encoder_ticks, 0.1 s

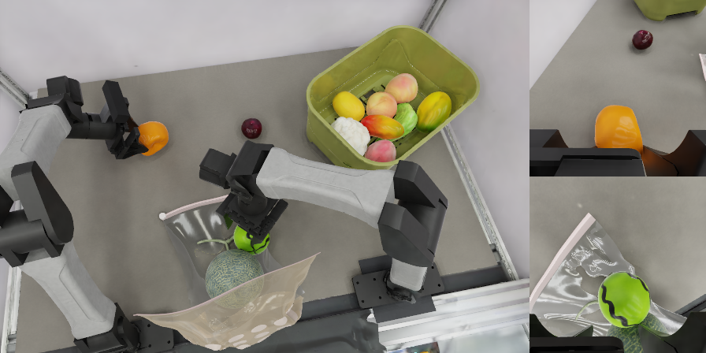R joints 54 110 87 -68 -6 99, 162 25 93, -8 5 -100, -70 -71 3, 63. L joints 4 124 96 -50 47 75, 453 237 61, 19 -72 -67, -97 -24 -2, 55. Camera -10 10 826, 37 -8 -92, -19 -98 1
2668,3295,3039,1274,1985,3179,63,2091,3458,3142,1481,2582,2900,55

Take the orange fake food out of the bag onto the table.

2668,3295,3039,1274,1985,3179,64,2091,3466,3120,1490,2580,2892,15
